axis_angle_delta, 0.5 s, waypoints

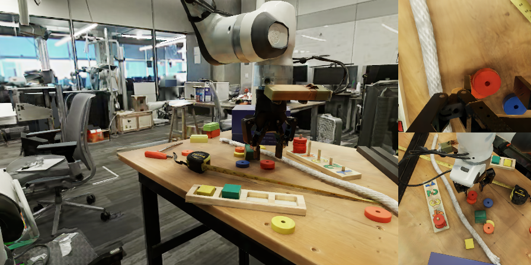R 579 53 39, -2 0 -100, -91 42 2, 53. Camera 63 -305 233, 62 75 -21, 77 -64 -2

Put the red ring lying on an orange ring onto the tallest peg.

position: 0.6 0.5 -1.5; rotation: 0.06 -0.47 -0.88 1.6; gripper: 5.2
